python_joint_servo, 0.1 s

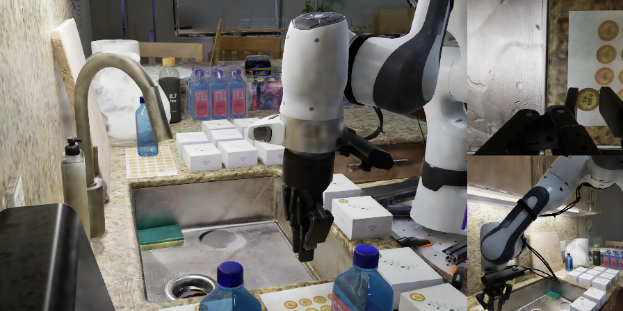R joints 12 9 9 -130 -4 139 34, 499 191 77, 0 -1 -100, 16 99 -1, 18. Camera 875 772 459, -39 -87 -32, -91 41 0
arm.servo_j([0.215, 0.154, 0.151, -2.264, -0.062, 2.418, 0.590])
arm.gripper.move(0.018)

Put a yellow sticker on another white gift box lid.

arm.servo_j([0.203, 0.141, 0.161, -2.265, -0.035, 2.407, 0.561])
arm.gripper.move(0.009)
